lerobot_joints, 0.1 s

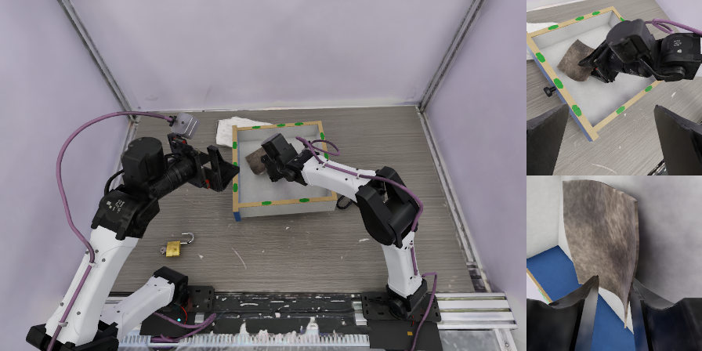R joints 44 118 88 -21 19 99, 404 64 92, 65 19 -73, -62 -41 -66, 33. L joints -21 50 67 -36 16 -12, 242 159 343, 75 -58 -31, -51 -81 28, 90. Camera -167 8 939, 53 7 -85, 4 -100 -5
{"right_j1.pos": 44.4, "right_j2.pos": 118.2, "right_j3.pos": 88.1, "right_j4.pos": -20.7, "right_j5.pos": 19.2, "right_j6.pos": 98.8, "right_grip.pos": 37, "left_j1.pos": -20.5, "left_j2.pos": 49.7, "left_j3.pos": 67.2, "left_j4.pos": -36.2, "left_j5.pos": 16.2, "left_j6.pos": -11.6, "left_grip.pos": 100}

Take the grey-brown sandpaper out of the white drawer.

{"right_j1.pos": 44.2, "right_j2.pos": 119.4, "right_j3.pos": 88.5, "right_j4.pos": -22.2, "right_j5.pos": 18.7, "right_j6.pos": 98.3, "right_grip.pos": 33, "left_j1.pos": -20.5, "left_j2.pos": 49.7, "left_j3.pos": 67.2, "left_j4.pos": -36.2, "left_j5.pos": 16.2, "left_j6.pos": -11.6, "left_grip.pos": 100}
